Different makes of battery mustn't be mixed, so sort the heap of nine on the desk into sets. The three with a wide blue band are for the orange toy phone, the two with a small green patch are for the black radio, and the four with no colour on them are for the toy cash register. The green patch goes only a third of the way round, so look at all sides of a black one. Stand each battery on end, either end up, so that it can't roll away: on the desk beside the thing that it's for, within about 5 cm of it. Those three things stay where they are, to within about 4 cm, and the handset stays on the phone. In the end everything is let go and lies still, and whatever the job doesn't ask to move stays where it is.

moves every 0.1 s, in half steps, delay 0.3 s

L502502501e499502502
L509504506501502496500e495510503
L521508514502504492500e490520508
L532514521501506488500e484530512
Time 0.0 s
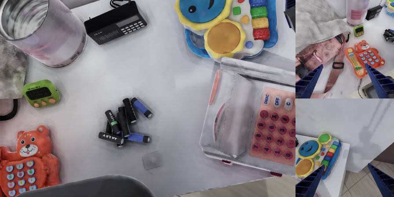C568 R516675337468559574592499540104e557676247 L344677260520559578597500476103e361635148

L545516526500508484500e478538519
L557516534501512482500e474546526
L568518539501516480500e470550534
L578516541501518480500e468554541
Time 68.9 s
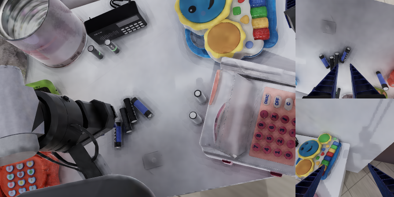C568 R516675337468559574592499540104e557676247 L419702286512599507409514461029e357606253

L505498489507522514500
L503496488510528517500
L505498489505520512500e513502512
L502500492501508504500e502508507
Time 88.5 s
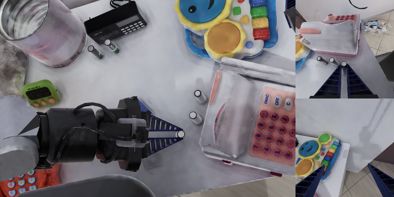C568 R516675337468559574592499540104e557676247 L457698281582557507497517401013e345633248

L511510497483482469490
L509514496489490480490
L507514498496496493490
L507510498
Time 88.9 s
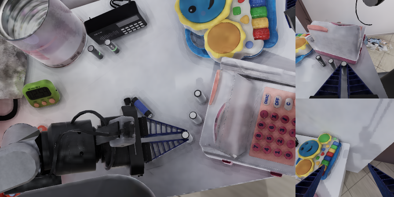C568 R516675337468559574592499540104e557676247 L459699281591539514513504401013e341645241

L507508498
L505506497498502499517
L505502497498502499517
L505500497501500498515
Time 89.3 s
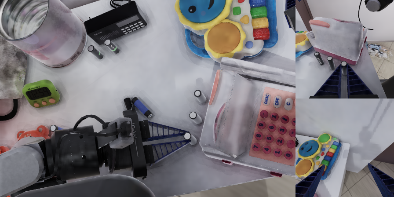C568 R516675337468559574592499540104e557676247 L459701281593534516517500401013e341652237

L507498496
L499488496e496488501
L489476495e491478495
L473468499508510510500
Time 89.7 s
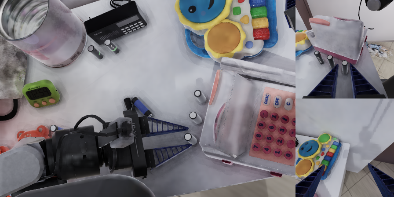C568 R516675337468559574592499540104e557676247 L459702281593534516517500401029e341652237

L468460502516518519500
L468460510521522522500
L470468513521524524500
L482482512513512514500
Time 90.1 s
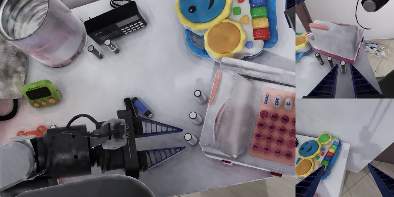C568 R516675337468559574592499540104e557676247 L456697280592537512512503401030e339647237

L494492509505502503500
hold
hold
hold
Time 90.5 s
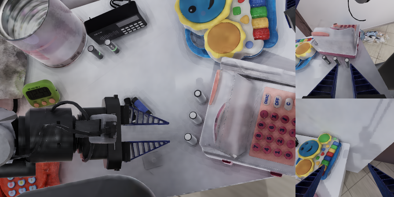C568 R516675337468559574592499540104e557676247 L452691281588547505498514401030e339638240

hold
L488508505505508514500
L479514509512516526500
L479514515515520529500
L482514512513522528500
L485514510513522528500
L485516510513522528500
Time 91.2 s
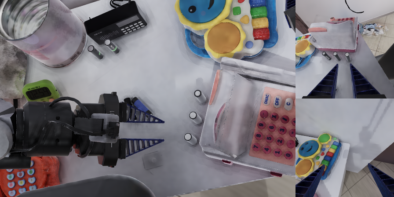C568 R516675337468559574592499540104e557676247 L449694283582557502490519402030e341634242

L485516510513524528500
L485516510515522529500
L485516510515522529500
L486518507513524528500
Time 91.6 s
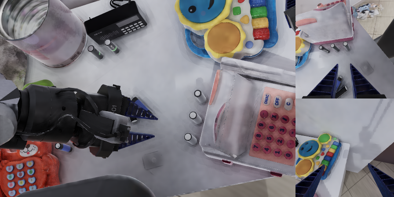C568 R516675337468559574592499540104e557676247 L443697285566575496468524408030e346629249

L495510505508514517500
L495510503508514517500
L489514503510518523500
L495508503508514517500
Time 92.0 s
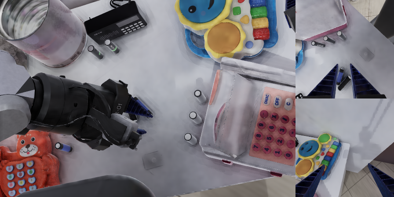C568 R516675337468559574592499540104e557676247 L440700287553585496453525415030e351626254

L495508503508514517500
L493512504511518522500
L498508501508516517500
L496506501507516519500e530478518
